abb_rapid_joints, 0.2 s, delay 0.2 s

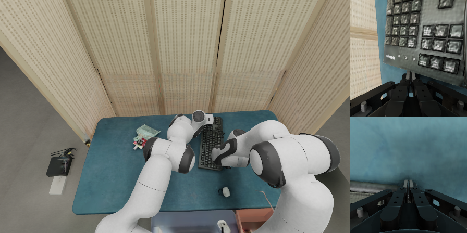R joints 10 18 -1 -145 12 163 45, 449 -187 30, -1 6 -100, -100 5 1, 1. L joints -22 64 2 -73 17 171 10, 796 -63 26, 55 -14 -82, -83 1 -56, 1. Camera -76 73 1077, 66 4 -75, 3 -100 -3
T_ROB_R: MoveAbsJ [9.8,17.7,-1.0,-145.2,12.1,162.9,44.9], vmax, fine, tool0;
T_ROB_R: g_MoveTo 1.2;
T_ROB_L: MoveAbsJ [-22.0,64.3,1.9,-72.9,16.8,171.2,10.3], vmax, fine, tool0;
T_ROB_L: g_MoveTo 1.5;

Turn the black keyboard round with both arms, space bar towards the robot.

T_ROB_R: MoveAbsJ [16.3,19.3,-2.3,-144.2,12.1,164.5,57.3], vmax, fine, tool0;
T_ROB_R: g_MoveTo 0.2;
T_ROB_L: MoveAbsJ [-16.8,66.1,-5.3,-70.5,18.1,170.9,19.4], vmax, fine, tool0;
T_ROB_L: g_MoveTo 0.0;
